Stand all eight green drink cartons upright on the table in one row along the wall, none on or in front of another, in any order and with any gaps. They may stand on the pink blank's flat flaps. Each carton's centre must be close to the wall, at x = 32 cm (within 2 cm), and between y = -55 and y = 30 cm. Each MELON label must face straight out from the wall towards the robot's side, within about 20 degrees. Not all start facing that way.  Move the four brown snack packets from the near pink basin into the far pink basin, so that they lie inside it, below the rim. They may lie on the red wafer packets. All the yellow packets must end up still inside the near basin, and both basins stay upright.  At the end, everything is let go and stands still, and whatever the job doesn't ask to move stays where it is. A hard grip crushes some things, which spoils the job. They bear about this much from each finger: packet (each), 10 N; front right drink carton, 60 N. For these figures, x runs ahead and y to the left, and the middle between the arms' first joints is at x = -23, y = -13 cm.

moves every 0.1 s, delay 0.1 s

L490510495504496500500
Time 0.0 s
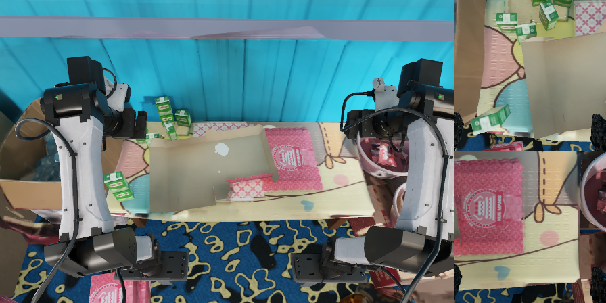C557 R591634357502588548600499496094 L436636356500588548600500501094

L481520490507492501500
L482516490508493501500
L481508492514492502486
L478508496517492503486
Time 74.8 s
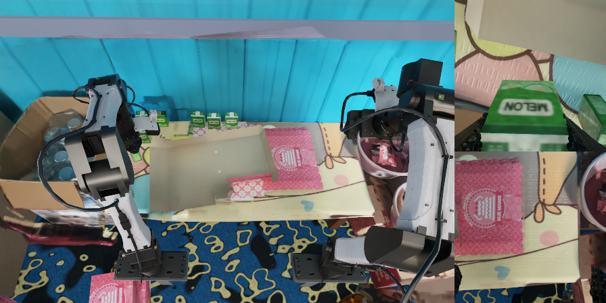C557 R591634357502588548600499496094 L425682375502600497531497405049

L489512492502526501500
L489513494502525501500
L490520495502518501500
L491522497502511501500
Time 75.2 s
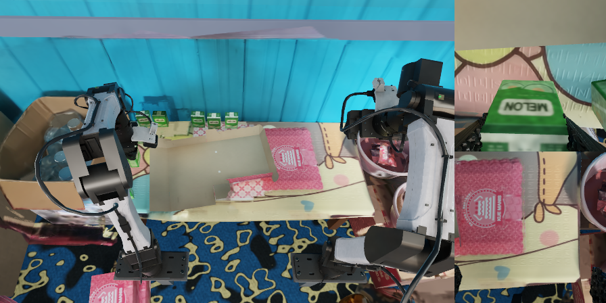C557 R591634357502588548600499496094 L424687372502600497507497400049

L492521499503505501500
L493517502503502501500
L493513503503501501500
L493511502
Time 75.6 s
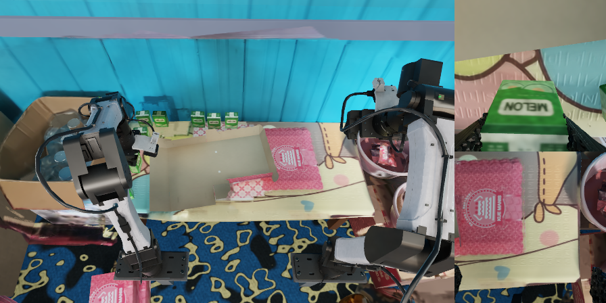C557 R591634357502588548600499496094 L424694371502600497499497400049

L493511501
L494511499
L494512499
L495513498
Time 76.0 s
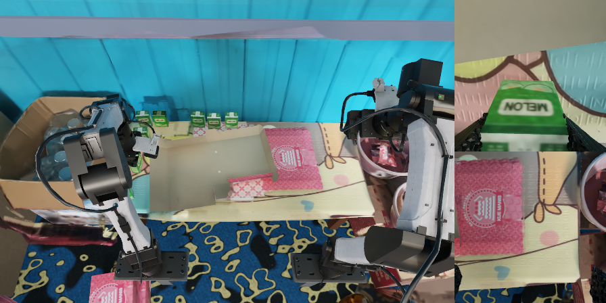C557 R591634357502588548600499496094 L423696372501600499498499400049

L495512498
L494510497
L494508497
L495507497
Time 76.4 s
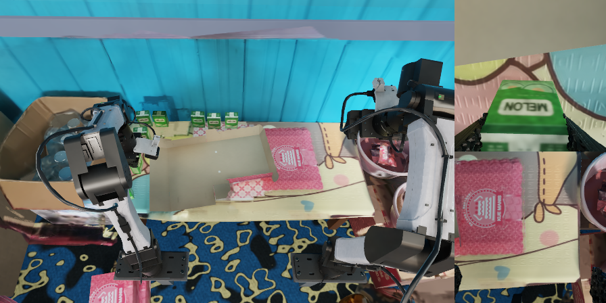C557 R591634357502588548600499496094 L423698372501600500498500400049

L495507496
L495507496
L496506496
L497505497
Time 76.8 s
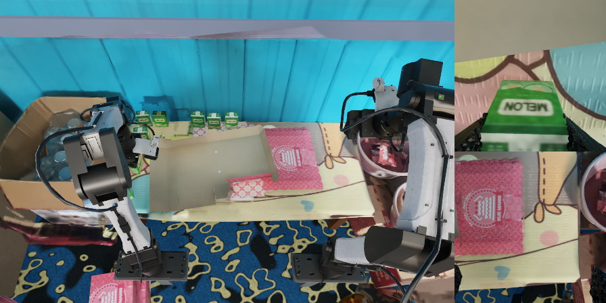C557 R591634357502588548600499496094 L422698372501600500499500400049

L499505498
L500504499
L500504499
hold
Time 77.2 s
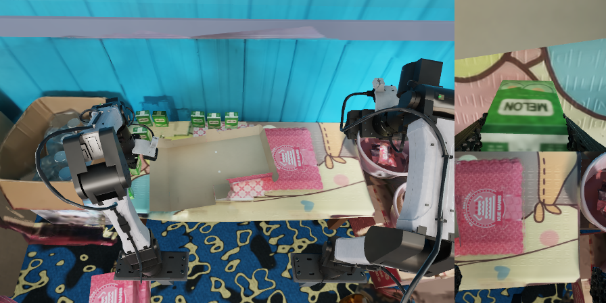C557 R591634357502588548600499496094 L422699371501600499499499400049

hold
hold
L500500500500499500520
L500500500500500500520
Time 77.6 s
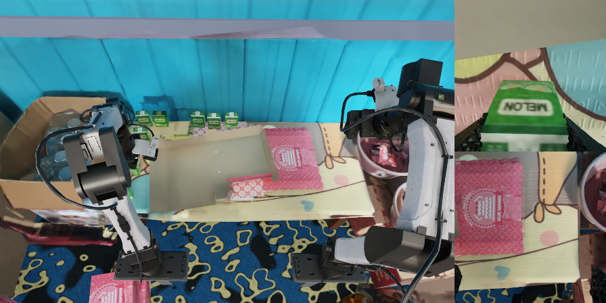C557 R591634357502588548600499496094 L422699371501600499499499400052

L500500499500500500512
L501500500
L501500499
L501500500
L501486500
L500471500
L500452500
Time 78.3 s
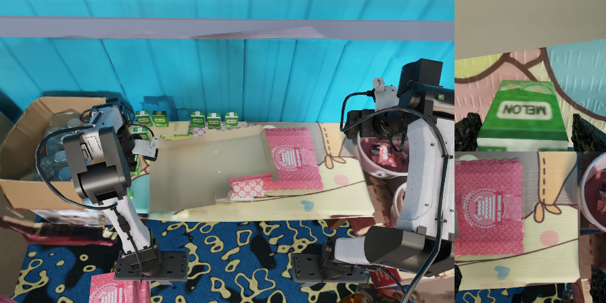C557 R591634357502588548600499496094 L422699371501600499499499400067

L501436500
L502428496
L504426490501500500500
L505427486504499501500
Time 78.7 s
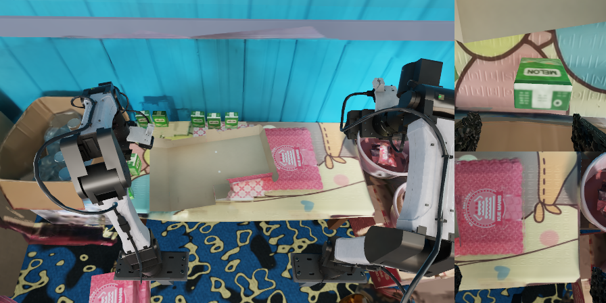C557 R591634357502588548600499496094 L420684375500600502499502400067

L506429484507499501500
L507446485506491499500
L506463487506484496500
L506479489504478493500
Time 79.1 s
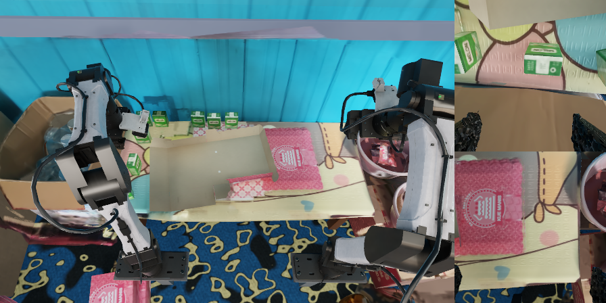C557 R591634357502588548600499496094 L420668374498600507502508400067

L506485492505474492500
L508486494506472491500
L510486495507471490500
L510486497509471490500
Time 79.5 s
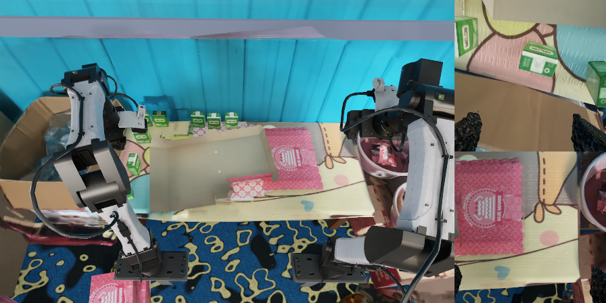C557 R591634357502588548600499496094 L420667372499600508524508403067

L509487500510471490500
L508487502511471490500
L508487505511471490500
L508488506511470490500
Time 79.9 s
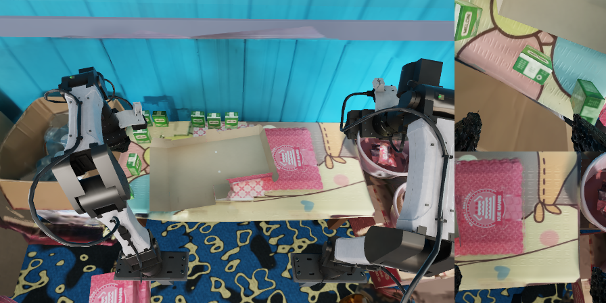C557 R591634357502588548600499496094 L420667370503599511549508413067

L508488506512470491500
L507488506512470491500
L507487507513471491500
L506487509513471491500
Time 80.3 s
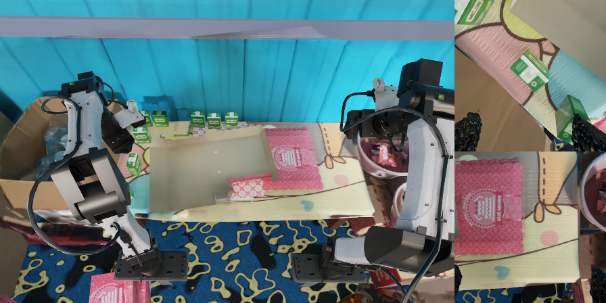C557 R591634357502588548600499496094 L420669369504599515570508429067

L506488509513471491500
L506488509513471491500
L505487509513470491500
L506486510513471491500
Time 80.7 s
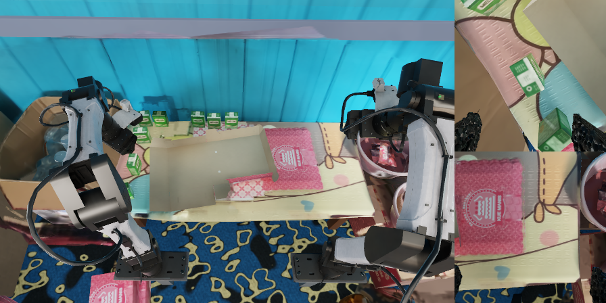C557 R591634357502588548600499496094 L421671368504598521587507451067

L506486511513471491500
L506486511513471491500
L506487511514471491500
L506486511514472493500
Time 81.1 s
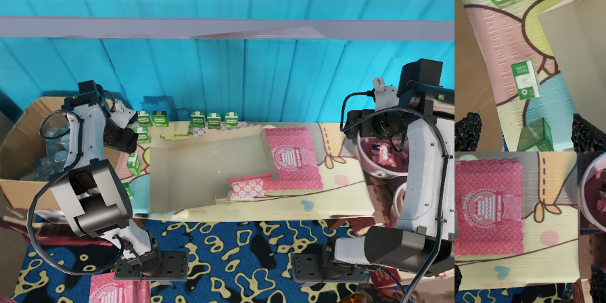C557 R591634357502588548600499496094 L421672367502597525597504476067

L505486512515472494500
L504485513515472498500
L503485512515471502500
L502485512515471505500
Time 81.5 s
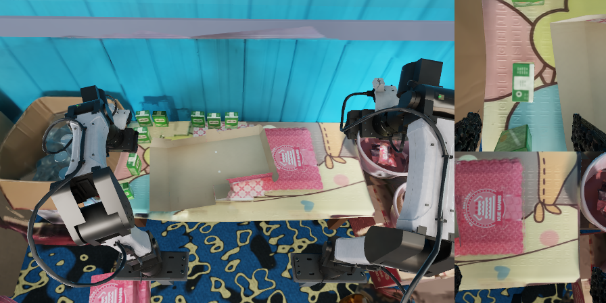C557 R591634357502588548600499496094 L422674367498595531600501503067

L498485512515471506500
L495485512516470507500
L494485512516469507500
L495484512516469507513
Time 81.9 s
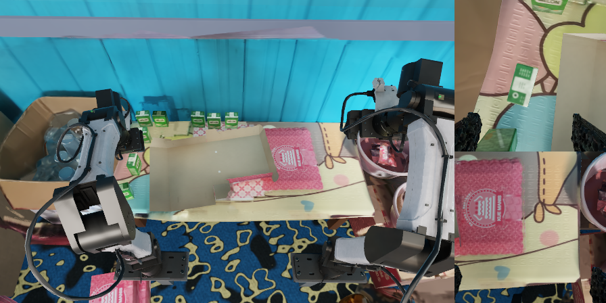C557 R591634357502588548600499496094 L424675367485593533596506527067

L495483512516469508513
L494483511516469508507
L494484509516469508500
L493486508516469508500
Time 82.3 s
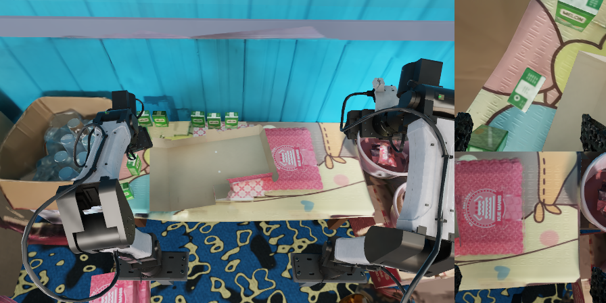C557 R591634357502588548600499496094 L424675367470590532586511550080

L494488507515469508500
L494491507514469507500
L494494507513469507500
L494493505513469507500
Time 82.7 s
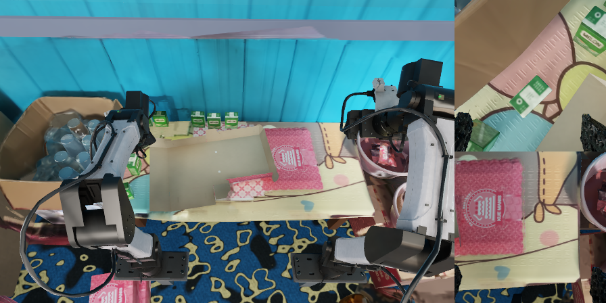C557 R591634357502588548600499496094 L424676368455585529569512571080

L494490505513469508500
L495486505514469508500
L495486505514469509500
L496487502513469509500
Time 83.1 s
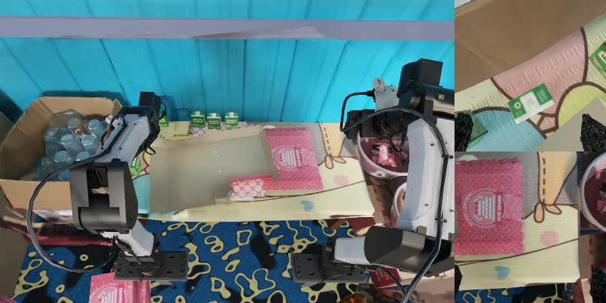C557 R591634357502588548600499496094 L424678369444580520547511588080

L496488500512470509500
L496489499511470509500
L496489497511470510500
L496498497509477509500
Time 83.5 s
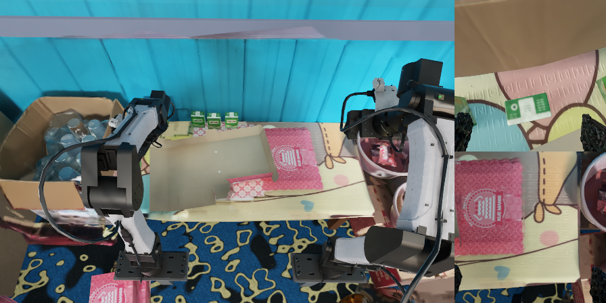C557 R591634357502588548600499496094 L424679370436576508520507598080

L497506496507483508500
L497509496506489506500
L498504497504493506500
L499505498503496505500
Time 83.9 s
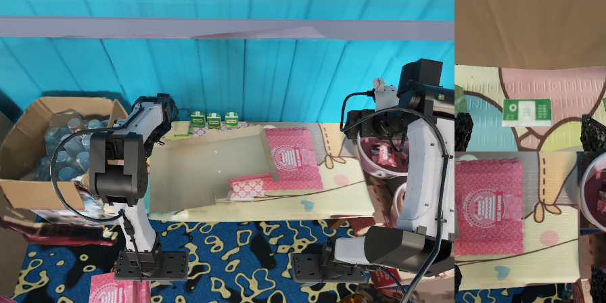C557 R591634357502588548600499496094 L424683369432573500503504600080

L500505501504498505500
L500506501503499505500
L500506502503500505500
L500505504504500504500
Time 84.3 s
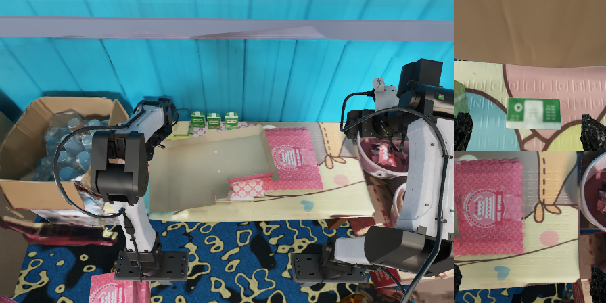C557 R591634357502588548600499496094 L423687368432573498501504600080

L500504504504500504500
L500504505504500504500
L500503505503500504500
L500501504503500504500
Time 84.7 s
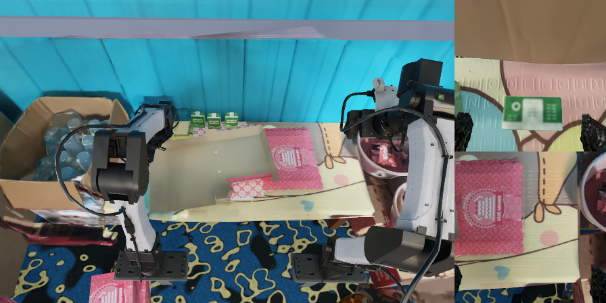C557 R591634357502588548600499496094 L423689368432573499501503600080

L500498503503500504500
L500496502503500504500
L500495502502500504500
L500495502502500504500
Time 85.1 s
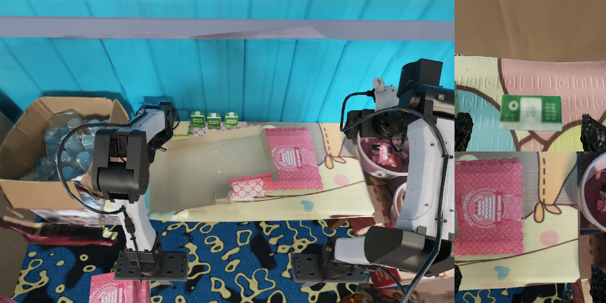C557 R591634357502588548600499496094 L423691368432573499501503600080

L500495502502500504500
L500495502502500504500
L499496501502500503500
L499498501
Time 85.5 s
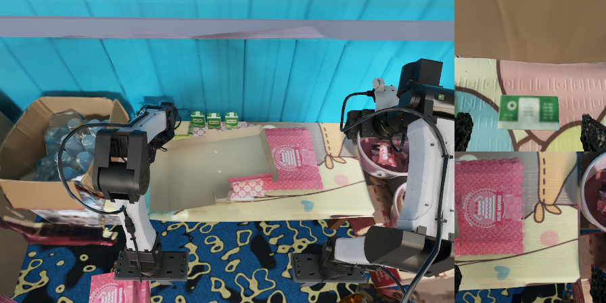C557 R591634357502588548600499496094 L424690368430571500501501600080

hold
hold
hold
hold
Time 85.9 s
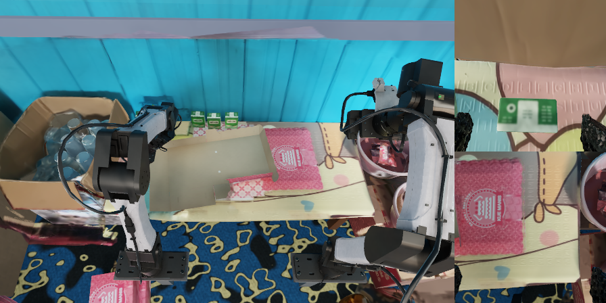C557 R591634357502588548600499496094 L423689369429570500501500600080

L498507500
L496512500
L495514500
L495511502
L495510503
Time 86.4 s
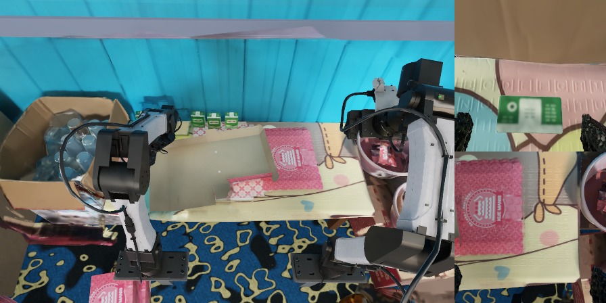C557 R591634357502588548600499496094 L423692368429570501501500600080

L494509503
L493510501
L493510501
L493511500
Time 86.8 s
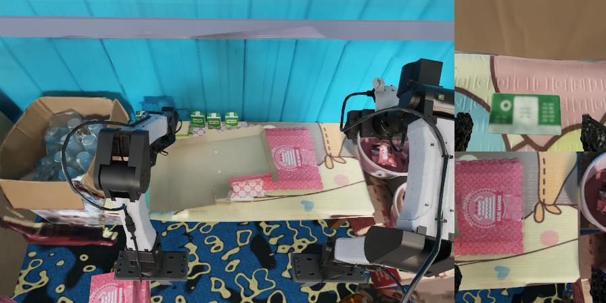C557 R591634357502588548600499496094 L423695369429570502501498600080

L493509501
L493506500
L494504500
L494502500
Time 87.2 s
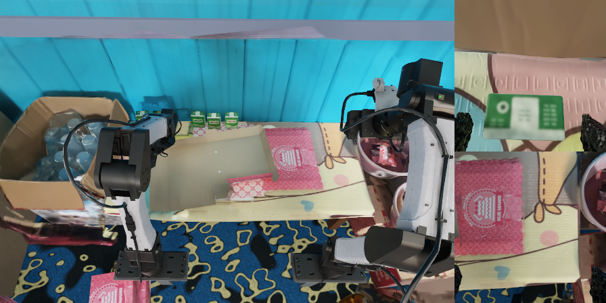C557 R591634357502588548600499496094 L423697369429570502501498600080

L495502499
L495502499497501500500
L495502499497501500500
L495502499
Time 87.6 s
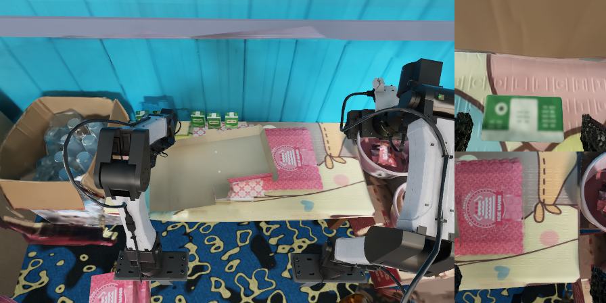C557 R591634357502588548600499496094 L422697369429570502501498600080

L497501499
hold
hold
hold
